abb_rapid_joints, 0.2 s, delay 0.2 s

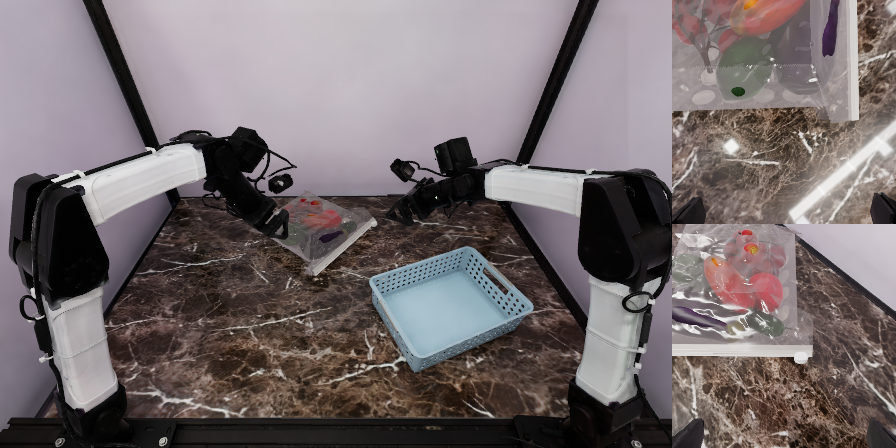R joints 25 112 88 -20 -22 -21, 475 -148 164, 48 60 -64, 78 -63 0, 94. L joints -29 109 102 -60 6 9, 386 170 176, 27 -27 -92, -64 -77 4, 94. Camera -180 8 658, 77 1 -64, 0 -100 -1
T_ROB_R: MoveAbsJ [25.3,112.2,88.3,-20.4,-22.5,-20.8], vmax, fine, tool0;
T_ROB_R: g_MoveTo 93.8;
T_ROB_L: MoveAbsJ [-28.8,108.9,101.6,-60.5,6.0,9.4], vmax, fine, tool0;
T_ROB_L: g_MoveTo 94.5;

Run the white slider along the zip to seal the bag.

T_ROB_R: MoveAbsJ [25.3,112.7,88.9,-21.2,-21.9,-20.5], vmax, fine, tool0;
T_ROB_R: g_MoveTo 94.7;
T_ROB_L: MoveAbsJ [-29.1,105.4,101.8,-59.4,5.1,8.8], vmax, fine, tool0;
T_ROB_L: g_MoveTo 94.8;
